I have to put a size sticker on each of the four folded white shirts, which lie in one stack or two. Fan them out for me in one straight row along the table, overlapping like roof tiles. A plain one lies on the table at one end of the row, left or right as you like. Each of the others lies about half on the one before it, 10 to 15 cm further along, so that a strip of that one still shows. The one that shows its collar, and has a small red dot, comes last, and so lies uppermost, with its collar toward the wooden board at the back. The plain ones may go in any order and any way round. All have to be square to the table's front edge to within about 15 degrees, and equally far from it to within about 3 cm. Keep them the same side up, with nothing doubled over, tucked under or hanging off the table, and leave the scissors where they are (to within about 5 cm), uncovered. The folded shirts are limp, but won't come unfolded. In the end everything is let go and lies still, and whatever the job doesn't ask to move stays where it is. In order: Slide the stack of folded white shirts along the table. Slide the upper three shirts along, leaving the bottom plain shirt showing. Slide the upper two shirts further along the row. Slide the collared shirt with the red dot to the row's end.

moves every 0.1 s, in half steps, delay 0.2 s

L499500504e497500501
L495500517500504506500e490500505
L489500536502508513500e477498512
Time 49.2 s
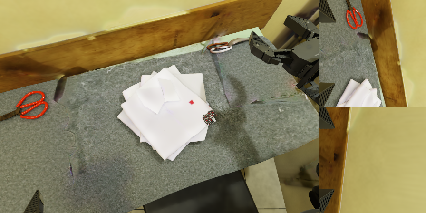C573 R570612346459525588590498543108e617644230 L421620244506560580600501492108e464622145

L485500556502512520500e467498519
L484502572502514526500e456496526
L487500590503518530500e448492532
L493500603504522535500e443488537
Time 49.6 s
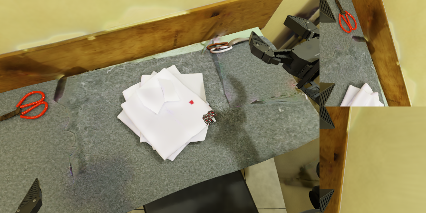C573 R570612346459525588590498543108e617644230 L417619255502560580598516486108e459621148

L502498614505526539500e437484541
L516500622506530542500e436478545
L531504629507532544500e435474549
L546510627507534546500e438468552
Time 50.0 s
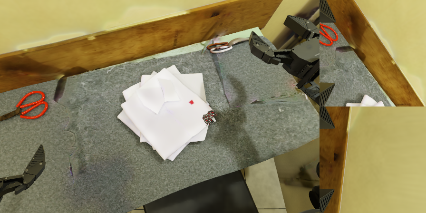C573 R570612346459525588590498543108e617644230 L417618278499557582585544471108e447617156

L565518621509540547500e440462552
L581528609509544547500e442456551
L592544589507544546500e447450550
L602556569505548545500e452446548
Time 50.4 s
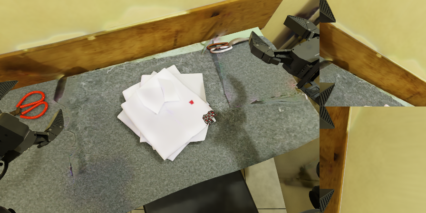C573 R570612346459525588590498543108e617644230 L428620303503551586554572456108e434610166

L605572545501550542500e456444547
L598584520499550537500e462442543
L590596493496550532500e468440536
L577604467493548529500e473440532
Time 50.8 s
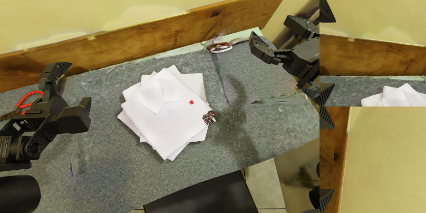C573 R570612346459525588590498543108e617644230 L449632314518550585511584448108e425598175

L562608444490546526500e479440527
L543604428487542521500e483442522
L526596418486536517500e488448517
L512584414485532514500e491452514
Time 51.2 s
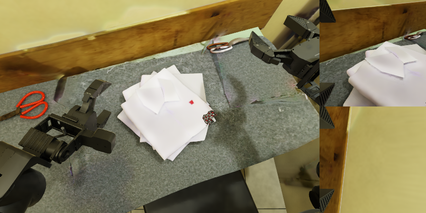C573 R570612346459525588590498543108e617644230 L463652304535559573476581446108e420586181

L506574414484526510500e494458513
L495554427487520508500e496466507
L494538444490514505500e498476506
L496524465493508502500e499486504
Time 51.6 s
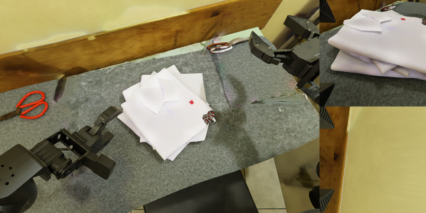C573 R570612346459525588590498543108e617644230 L465666288542568559459573445108e419578184

L496512486e499494502
L497504497
hold
hold
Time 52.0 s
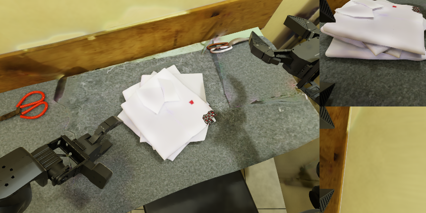C573 R570612346459525588590498543108e617644230 L464669284544570556457571445108e419576184

hold
hold
L500500500500500500460
L500500500500500500460
L500500500500500500460
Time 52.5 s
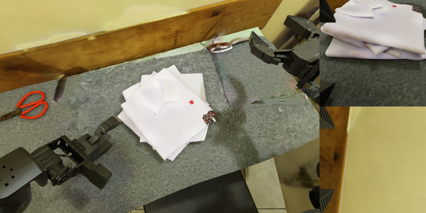C573 R570612346459525588590498543108e617644230 L464669284544571556456571444104e418575184

L500500500500500500460
L500500500500500500460
L500500500500500500460
L500500500500500500473
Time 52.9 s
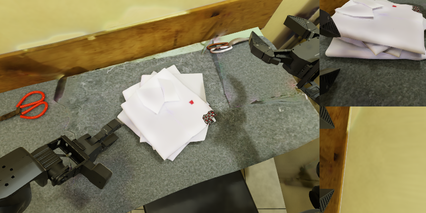C573 R570612346459525588590498543108e617644230 L464669284544571556456571444050e418575184

L500500500500500500487
L500500500500500500495
hold
hold
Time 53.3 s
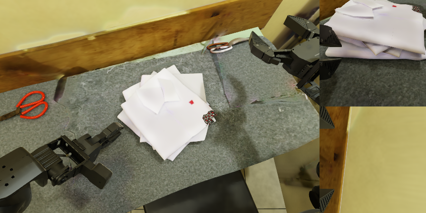C573 R570612346459525588590498543108e617644230 L464669284544571556456571444024e419576184

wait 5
L497506501e501514496
L497520510500498500500e507554485
L506538521e516600482
L528542538e526622498
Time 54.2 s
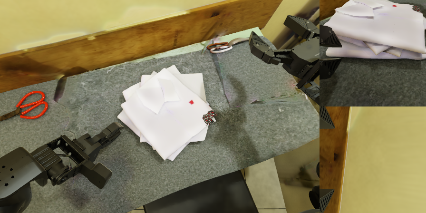C573 R570612346459525588590498543108e617644230 L464672284543571555456570444023e420582184

L541536544503502499500e529612513
L539522537e524576518
L519508519e511534512
L527520521e517552514
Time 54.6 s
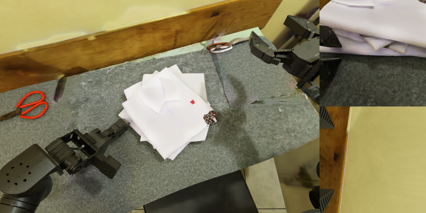C573 R570612346459525588590498543108e617644230 L467677289543571556456571444022e423599183

L520508508
L505504497e503510505
L505502497
L504504495
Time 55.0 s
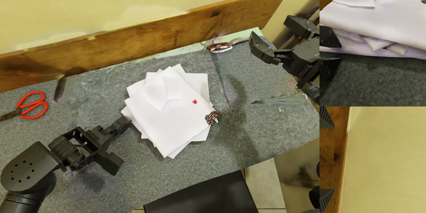C573 R570612346459525588590498543108e617644230 L470678292544570556456571445022e424601184

L503504497
L503504497
L503504497
L503506497498502499479
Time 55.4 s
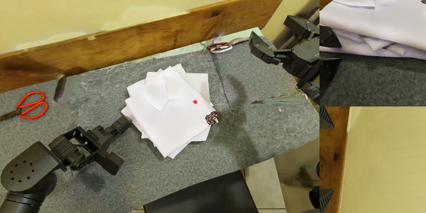C573 R570612346459525588590498543108e617644230 L470678292544570556456571445022e424602184

L503508497498502499479
L500504500500500500486
L499496504
L499482502
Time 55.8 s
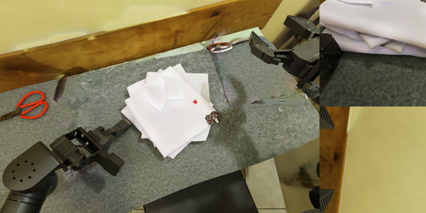C573 R570612346459525588590498543108e617644230 L471680291544571555456571445000e424602184

L499470502
L499476504
L499490502
hold
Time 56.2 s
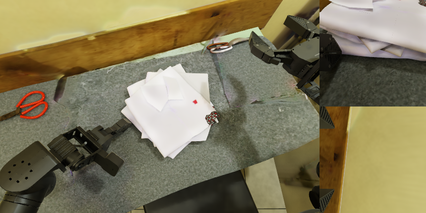C573 R570612346459525588590498543108e617644230 L470676291544571555456571445000e424601184

L499496502
L499496502
L499496502
L499496502
hold
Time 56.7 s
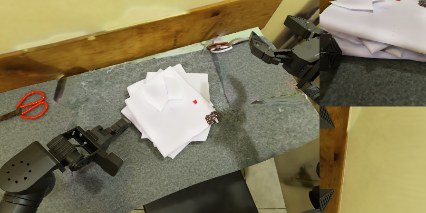C573 R570612346459525588590498543108e617644230 L470676291544571555456571445000e424600184

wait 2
L501500503500500500532
L502500501500500500532
L500500500500500500526
L500500500500500500511
hold
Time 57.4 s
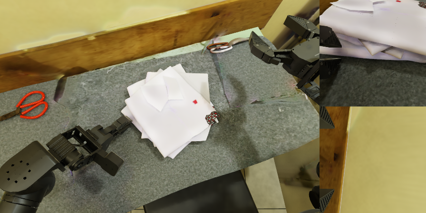C573 R570612346459525588590498543108e617644230 L471676291544571555456571445029e424600184

hold
hold
hold
L501502504500502500500
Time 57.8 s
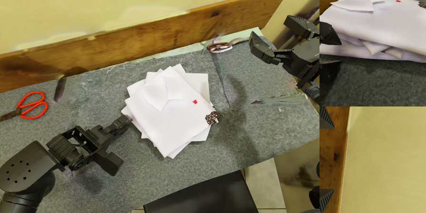C573 R570612346459525588590498543108e617644230 L471676291544571555456571445032e424601184

L501502509500506500500
L500504513499506502500
L500502515499504502500
L501502511500504500500
L499502510502506501500
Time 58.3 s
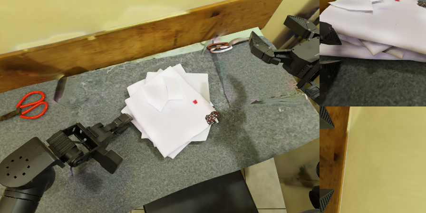C573 R570612346459525588590498543108e617644230 L471676293546571553454571446032e425604186

L500502508
L500500508
L503502505
L503502505
